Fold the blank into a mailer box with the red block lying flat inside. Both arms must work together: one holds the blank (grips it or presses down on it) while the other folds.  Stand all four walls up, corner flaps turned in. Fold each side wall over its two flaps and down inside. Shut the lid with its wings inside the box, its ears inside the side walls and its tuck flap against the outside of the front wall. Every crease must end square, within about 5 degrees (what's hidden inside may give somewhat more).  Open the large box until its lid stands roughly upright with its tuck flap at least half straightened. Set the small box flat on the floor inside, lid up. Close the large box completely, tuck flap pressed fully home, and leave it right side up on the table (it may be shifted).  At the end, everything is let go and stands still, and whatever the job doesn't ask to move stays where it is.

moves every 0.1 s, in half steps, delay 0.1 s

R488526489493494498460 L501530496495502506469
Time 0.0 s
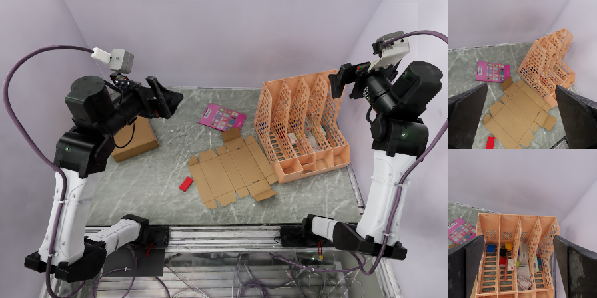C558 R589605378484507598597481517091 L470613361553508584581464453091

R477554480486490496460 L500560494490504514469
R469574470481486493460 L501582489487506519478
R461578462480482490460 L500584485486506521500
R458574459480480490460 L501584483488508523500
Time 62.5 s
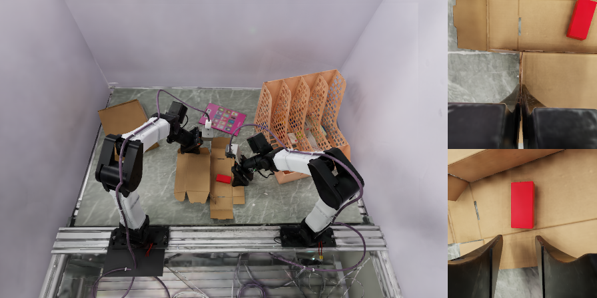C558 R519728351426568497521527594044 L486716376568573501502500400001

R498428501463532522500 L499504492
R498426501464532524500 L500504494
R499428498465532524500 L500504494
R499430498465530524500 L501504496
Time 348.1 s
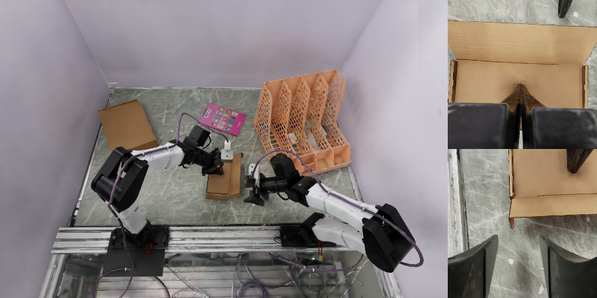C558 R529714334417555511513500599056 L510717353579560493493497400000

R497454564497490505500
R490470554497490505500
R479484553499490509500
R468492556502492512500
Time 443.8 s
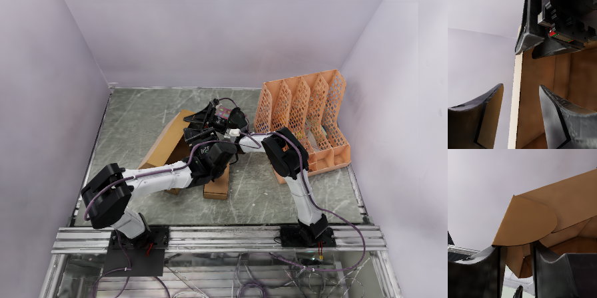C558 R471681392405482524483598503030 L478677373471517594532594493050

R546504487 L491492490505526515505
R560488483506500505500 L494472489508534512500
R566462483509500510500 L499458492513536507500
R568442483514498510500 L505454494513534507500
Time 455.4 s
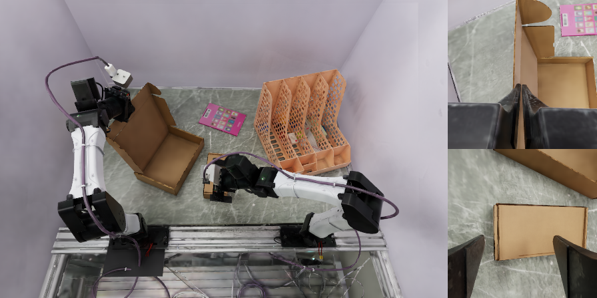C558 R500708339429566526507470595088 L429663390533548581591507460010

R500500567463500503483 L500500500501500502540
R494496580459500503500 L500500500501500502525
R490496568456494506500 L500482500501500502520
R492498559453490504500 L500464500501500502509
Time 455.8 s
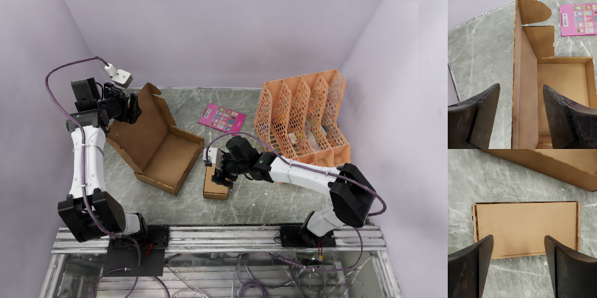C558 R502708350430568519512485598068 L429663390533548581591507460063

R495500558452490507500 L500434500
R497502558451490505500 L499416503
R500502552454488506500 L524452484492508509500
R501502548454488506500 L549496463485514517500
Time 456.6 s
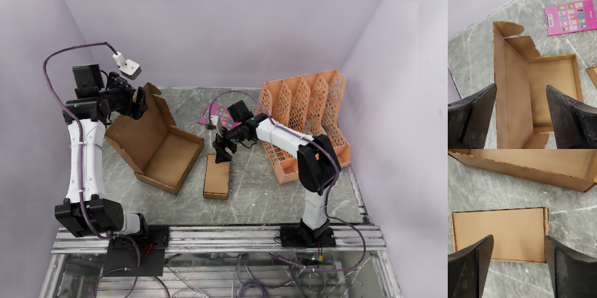C558 R501708370427568492511524597068 L438652386537553577586511451067

R507510517474494504500 L549508449494516533500
R510520491482494502500 L547512449492516536500
R503514484489492504500 L537512459491512532500
R501518489491494505500 L541524458494514533500
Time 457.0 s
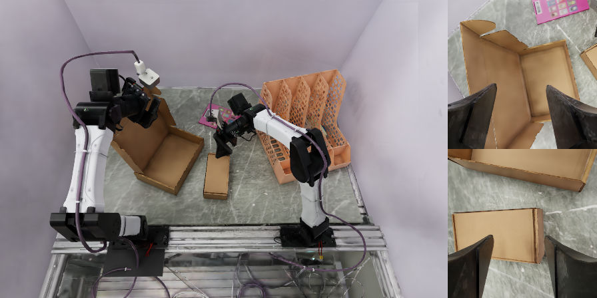C558 R502708375426566486511533594068 L449653378538560570578519441067

R501526489492494502500 L535534459494512533500
R501530491492494502500 L532538463496510533500
R500532494493494504500 L539554458492514534500
R499534496495496504500 L538564461491514537500
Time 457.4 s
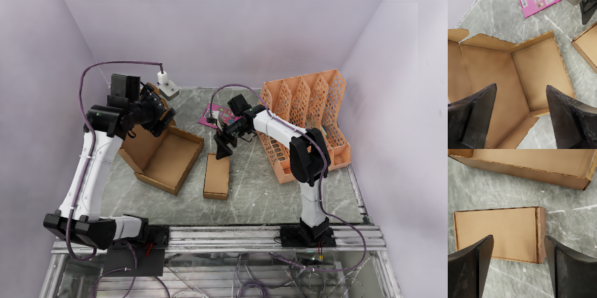C558 R502710374427566484511534593068 L458655372538565566569527433067

R497534497495496504500 L531562465490512535500
R497534497495496504500 L535562464491514537500
R496532501495496506500 L535560464492512536500
R496530501495496504500 L530558468492510534500
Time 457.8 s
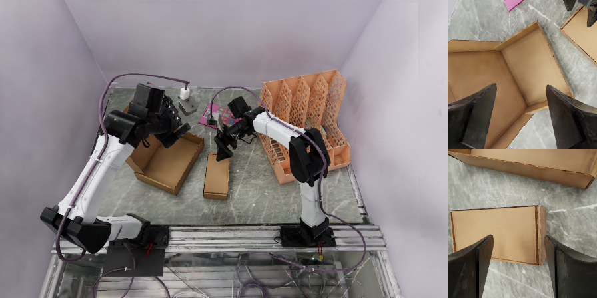C558 R502712373427566484511534593068 L466661366537571560560531426067

R498532501495496504500 L537562463492512536500
R497534499495496504500 L535564464491512537500
R497530499495496504500 L530564469490508535500
R497532499495496504500 L536570468489510537500
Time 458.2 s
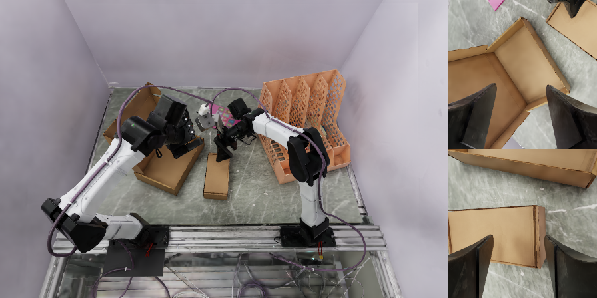C558 R502714373427566484511534593068 L475667359534577554545537419067

R497532499495496506500 L538572467491508538500
R497532499495496504500 L532566469492508536500
R497528499495496504500 L537568463491510537500
R496520499497496505500 L533568464491510538500
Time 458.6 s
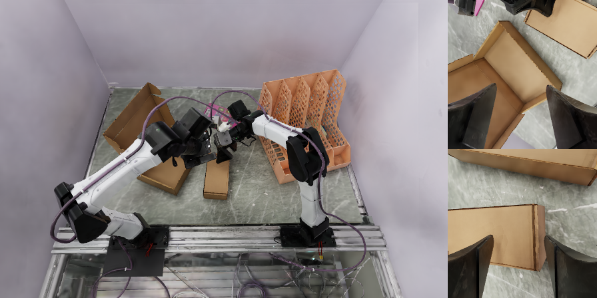C558 R502716373427566484511535593068 L485674353529583547531538413067

R498518501497496505500 L528562470494508535500
R497516499497496503500 L535562466495510537500
R497514499495496504500 L537558465495512537500
R497512499497496503500 L532552469496510535500
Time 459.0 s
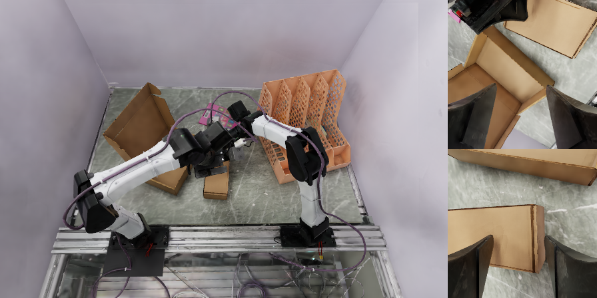C558 R502717373427566483510535593068 L492683347521589541518537409067

R498508501 L528558474498510532500
L519562481502508527500
R499496503 L510548491505506522500
R499496504 L510560491505506522500
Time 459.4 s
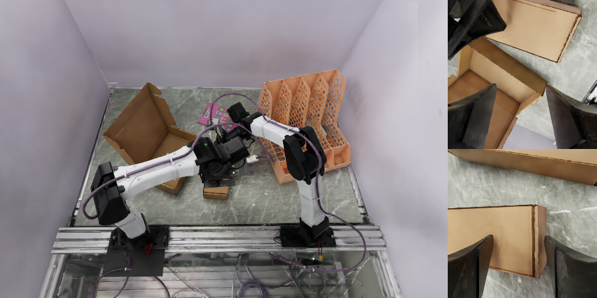C558 R502719372426565481508536593068 L498691342513592536507535407067

R499496504 L512566490503508522500
R501496504 L512572490503508522500
R501496504 L505556494502506520500
R501496504 L503548497504504518500
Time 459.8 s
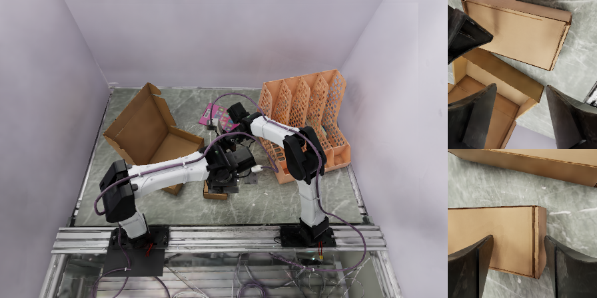C558 R502719372426565481508536593068 L501699340509594534500534406067

R501498504 L501540497505504515500
R501496504 L501540496505504515500
R501496502 L498542494505504517500
L495538497505504517500
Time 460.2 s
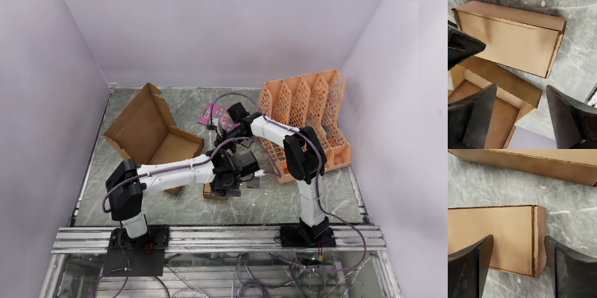C558 R502719372426565481508536593068 L503703339508594533498533406067

L493536498505504517500
L493536498505504515500
L491536497505504517500
L491532497505504515500
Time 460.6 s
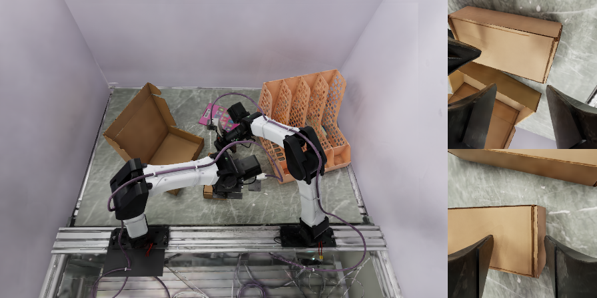C558 R502719372426565481508536593068 L505705338507594532496533406067

L489528499505504515500
L485522500505502515500
L484520501505502515500
L484520501505502515500
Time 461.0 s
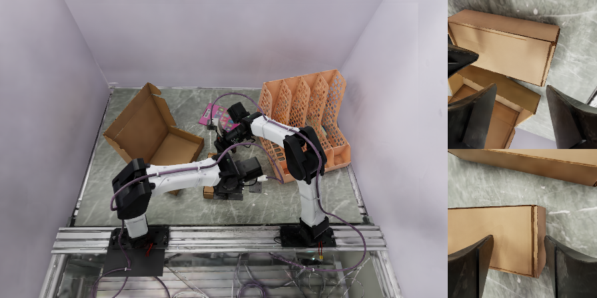C558 R502719372426565481508536593068 L505707338506595532495532405067

L484518501505502515500
L485516500504502513500
L487510500503502510500
L490504501
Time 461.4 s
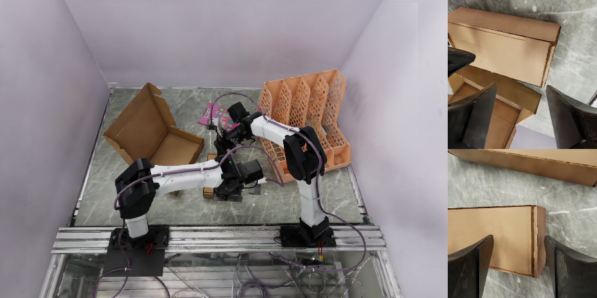C558 R502719373426565481508536593068 L504709338502594533493533406067

L494500502
L496498501
hold
hold
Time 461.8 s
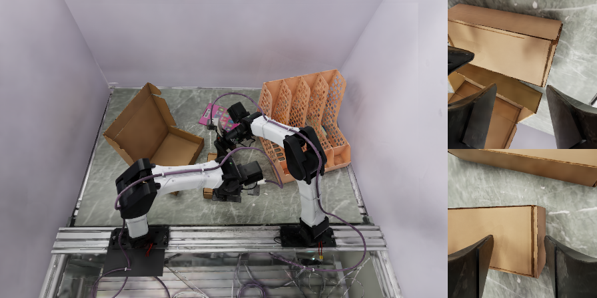C558 R502719373426565481508536593068 L504710338501594534492534406067

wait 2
R500500500501502502500 L501510496
R502500499499502504500 L504524492500498500500
R504500499500504506500 L504536492
R505502496499504509500 L509544495
R508502493499504511500 L511544501
R506500494498504513500 L514542504502496493500
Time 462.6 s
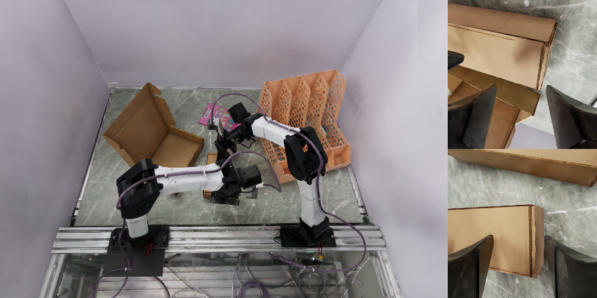C558 R502720373425564483509535593068 L502714337498594533490533406067

R502498493497502511500 L515534508502496493500
R500496494499502509500 L518526509502496493500
R497496490498500507500 L516518512502498493500
R499498484497500505500 L514512512502498493500
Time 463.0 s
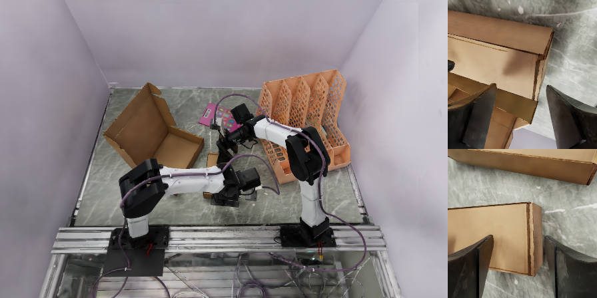C558 R503720374423561485509535593068 L503718337499594533490533406067

R500498481497498505500 L511508515
R499500477495498504500 L510506518
R498500475495498504500 L509506520
R498500473495498504500 L507506523
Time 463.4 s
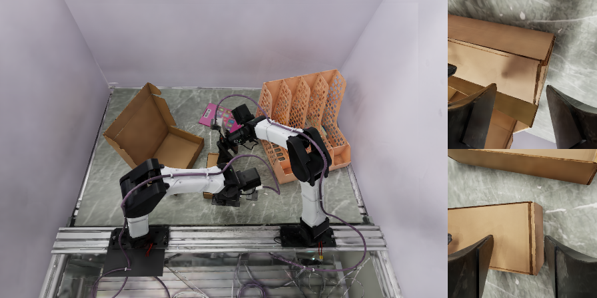C558 R503719373422561486510534593068 L503719338500594534491534406067

R497502471 L507506523
R497500471 L509504522
R497500476 L512502519
R495500478 L514502517
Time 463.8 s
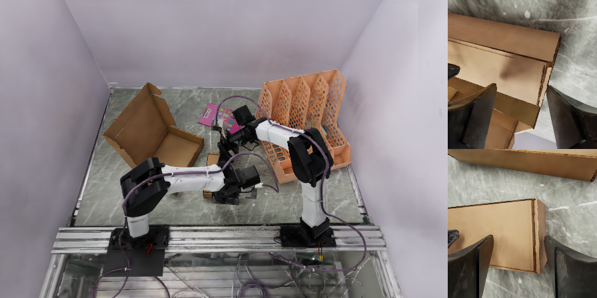C558 R504719372422561486510535593068 L503720339499594534491534406067

R494500481 L513502515
R494502481 L514500512
R494502481 L514500512500498494500
R494502481 L514500512500498494500
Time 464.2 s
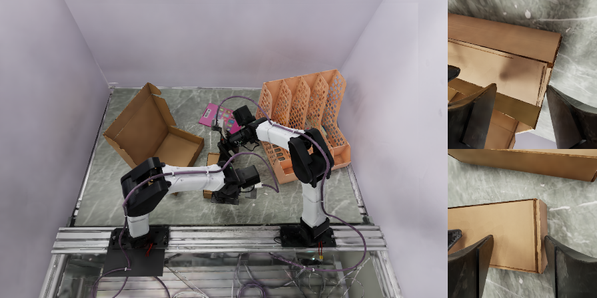C558 R503719372422561486510535593068 L503720340499594534490534406067

R496502482 L514498512501498496500
R497500484 L514496510
R497500484 L514494510503498495500
R497500484 L511492509503498495500
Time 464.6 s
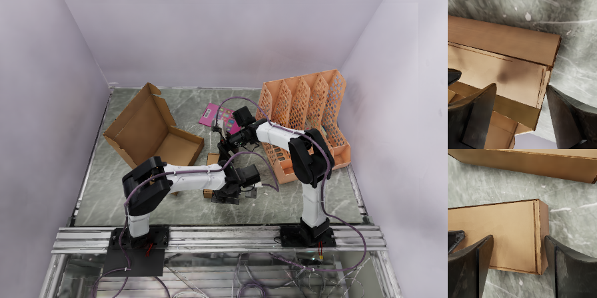C558 R503719371421560486510534594068 L503721340499594533491533406068

R499502484494498500500 L509492508503498495500
R500502485494498500500 L509492508
R500502485494498500500 L504494507
R500500485494498500500 L502494508
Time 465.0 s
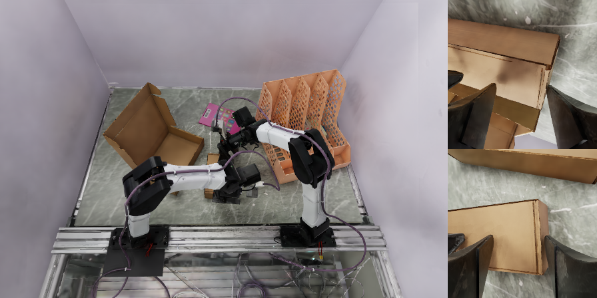C558 R503719371421560487509533594068 L504720340500595532491532406068

R500500487494498500500 L502496508
R500500487494498500500 L502496508
R500500487494498500500 L502496508
R498500488 L502496508
R499500490 L501496508
R499500490 L501496508
R499496492 L502492506
R500494494 L501488504
R500486494 L501482504
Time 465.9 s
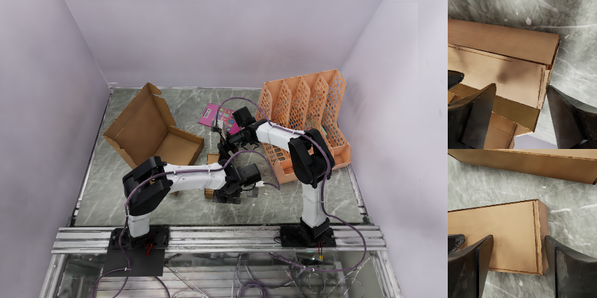C558 R503719371421560487509533594068 L504720340500595532492532405069

R500480494 L499476504
R500468494 L499468504
R500460494 L499460503
R500450494 L497452503
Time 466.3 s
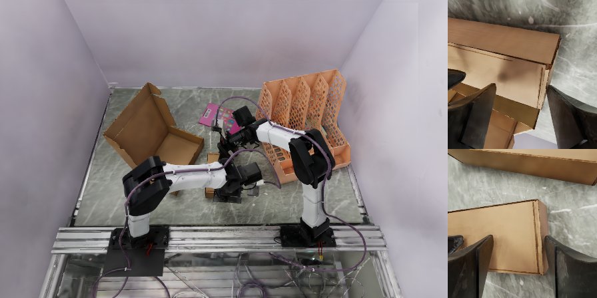C558 R503718371421560487509533594068 L505718340500595532493532405069

R501446491 L497444503
R501442491494498500500 L494438502
R503442489493500498500 L492434501
R503446489493500498500 L489434499
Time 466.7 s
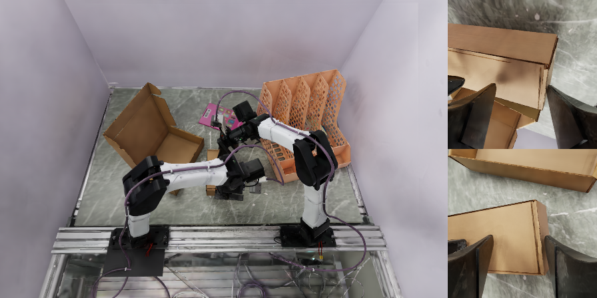C558 R502711372421559487509532594068 L506713341500595532493532405069

R504450486491498499500 L487436498
R504458486491500497500 L486442496
R504464486491500497500 L486448496
R504472486491500497500 L486456496
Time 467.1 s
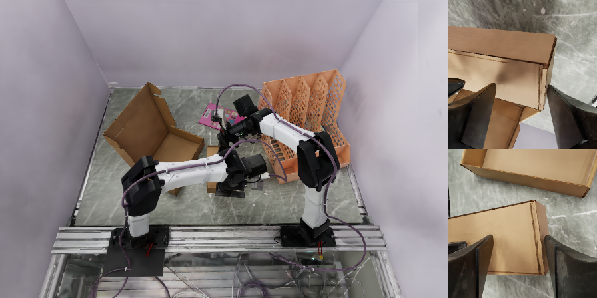C558 R502704372420559488509532594068 L506706341501595532493532405069

R504476486491500497500 L486464496
R504484486491498497500 L486470496
R504488486491498497500 L486474496
R504490486491498499500 L487478498
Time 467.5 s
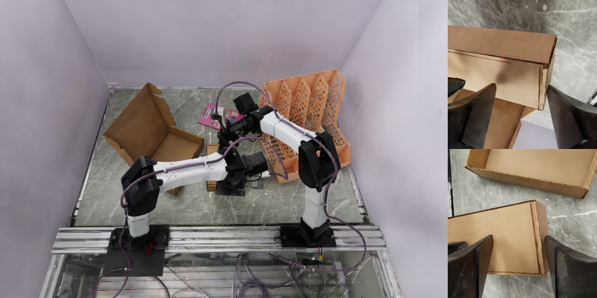C558 R502702372420559488509532594068 L506704341500595532493532405069

R504492486493498498500 L489478497
R503494489493500498500 L489478497
R502494487493500498500 L489478497
R502494487493498498500 L489478497
R503494489493498498500 L489478497
R503492489493498498500 L491470497
R503490489493500498500 L491462497
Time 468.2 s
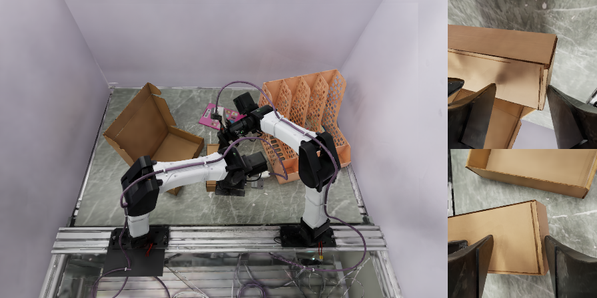C558 R502701372421559487509532594068 L506704341500595532493531405069

R497488490493500498500 L483458499504504499500
R490486495493502498500 L475458502506506498500
R479484500493506498500 L461464508506510498500
R468486506493510498500 L445468513504514501500
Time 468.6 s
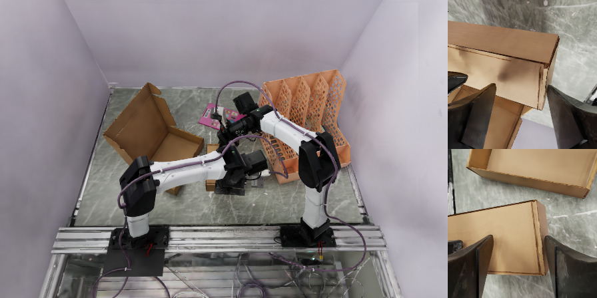C558 R502701372420559487509533594068 L505700341501595532494532405069

R454494514493516498500 L423482522503520503500
R441502521494520495500 L408494529502524508500
R431508526494522495500 L404502535504528507500
R424514532492524494500 L411502539505532503500
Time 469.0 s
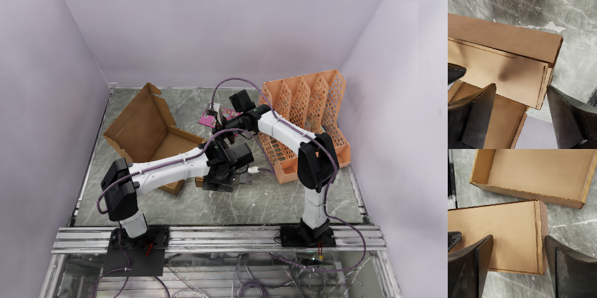C558 R496697373419558492514532594069 L494697343502595531490531406069

R439522528492520494500 L445502530506528498500
R438524530492522494500 L455500531507530496500
R433520534497524497500 L460502534506534492500
R436512531499520498500 L473508527504530492500
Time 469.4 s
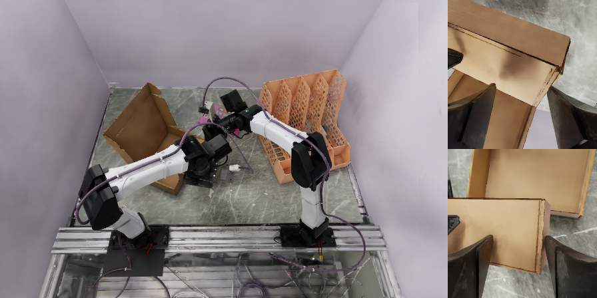C558 R489698376420560496523536590069 L480696347501595531482530407069

R427508536504520501500 L467506529505532490500
R421502542505522503500 L472506530505536488500
R427500540508518504500 L485512526502532487500
R422498544510518505500 L487508525501534485500
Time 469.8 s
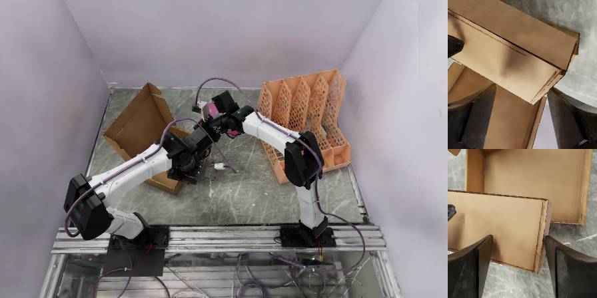C558 R482700377422562501532539587069 L467695351500595531475530408069

R427496546513518507500 L499510523501536485500
R429492548513516507500 L504514520501534483500
R433492546515516508500 L507514517501534483500
R437492547515516508500 L517516514500534481500
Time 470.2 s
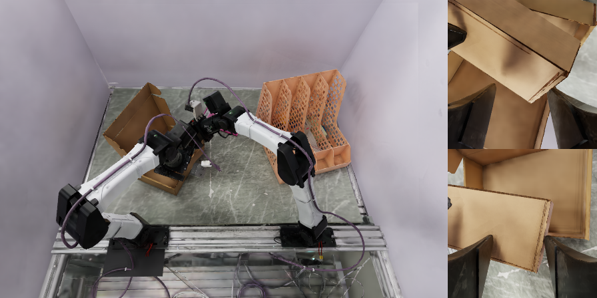C558 R477701378423563504537540584069 L459695355500595532470530409069

R443492545517516507500 L523518512500532479500
R444492547517514507500 L528518508498530480500
R447490546519512509500 L535518506497528478500
R450490547519510509500 L539520504497528478500
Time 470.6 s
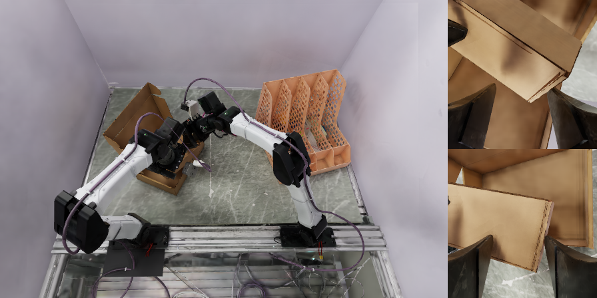C558 R472702379423564507541541581069 L452694357501595532465530411069

R454490546519510509500 L542520501497526476500
R454488546521510508500 L544520501497526476500
R455488544521510508500 L546520498497524476500
R457488543521510508500 L547520498497524476500
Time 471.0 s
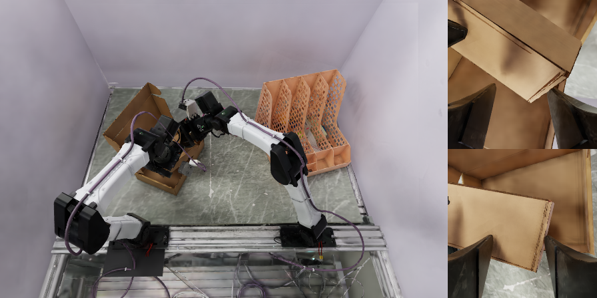C558 R470702380424564509543541580069 L449695359501595532462530412069

R461490542519508509500 L551520494496522474500
R463490541519506509500 L554520493496522474500
R465488542519506509500 L556520493496520474500
R465488542521506508500 L558520492496520474500
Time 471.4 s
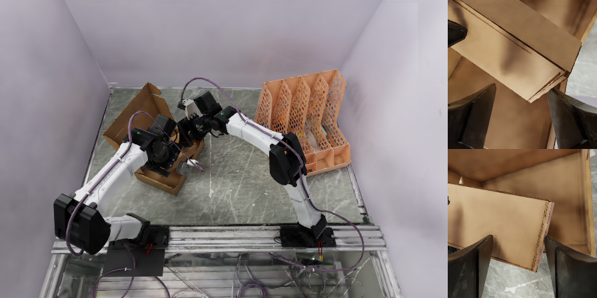C558 R469702381424564509544541580069 L448694360501595532461530413069

R465488541521506508500 L558520492496520474500
R470490537519504509500 L558520490496520474500
R474488531518504509500 L556518491497518476500
R481482525516502510500 L549510495497514478500
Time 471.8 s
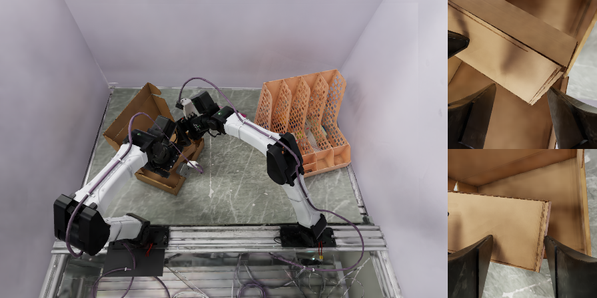C558 R467703383425564513546538580069 L449696359504595532459530414069

R483478520514500510500 L543506497498512480500
R488480514511500509500 L539504496496510482500
R490482507507498508500 L532504496498510486500
R494488500504496505500 L524502497497506490500
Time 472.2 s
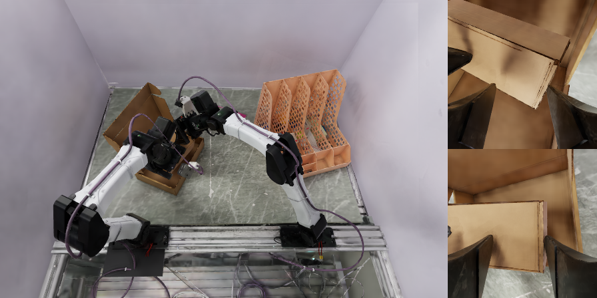C558 R465702386423562518547535581069 L452697359510595531458532415069

R496492495 L518500498499504492500
R500496494 L515500500500504494500
R499496492 L511500501500502494500
R499496492 L509500501
